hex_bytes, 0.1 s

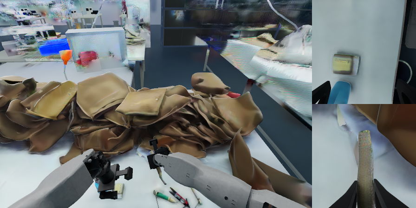R -2 737 507, -16 86 48, 94 -1 33, 22. L -177 695 347, 23 97 4, 8 2 -100, 86. Base. Camera 840, 0 58 82, 100 0 0

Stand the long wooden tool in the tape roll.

7C38B475D7E7895833F2782289E79380A8857BC09D800800804
